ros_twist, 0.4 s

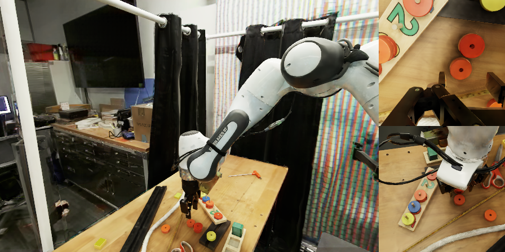R 610 27 64, -1 -1 -100, -30 95 0, 52. Camera 138 476 597, 70 -67 -24, -69 -72 -3

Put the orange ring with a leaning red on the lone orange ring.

twist: {linear: {x: 0.000, y: 0.001, z: -0.042}, angular: {x: 0.00, y: 0.00, z: 0.00}}
gripper: {position: 0.053}
